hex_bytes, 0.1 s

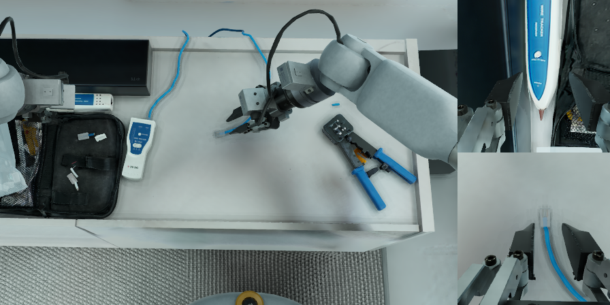R 7 1049 348, -68 72 -14, -21 0 98, 28. L -367 1022 393, 0 96 29, 0 29 -96, 46. Camera 1091, 0 96 27, 100 0 0

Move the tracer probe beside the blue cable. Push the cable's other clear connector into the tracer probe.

7D87F9859800800800B797F980784E800800800856
